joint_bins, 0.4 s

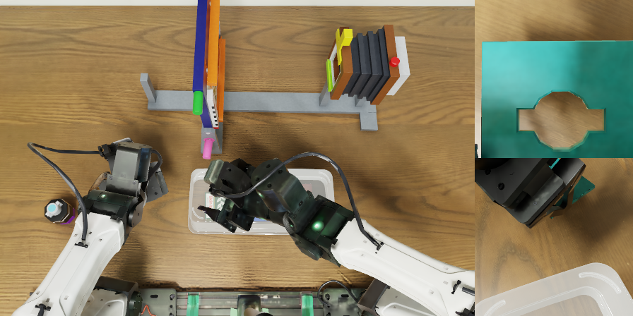R joints 52 74 38 3 -14 -12, 210 72 162, 32 78 -53, 93 -37 2, 73. L joints -11 65 31 -28 -13 -28, 256 241 67, 47 15 -87, 34 -94 2, 69. Camera 22 31 890, 33 -1 -94, 0 -100 1

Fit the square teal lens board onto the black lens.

149 161 153 137 145 140 198 148 131 156 101 133 140 157
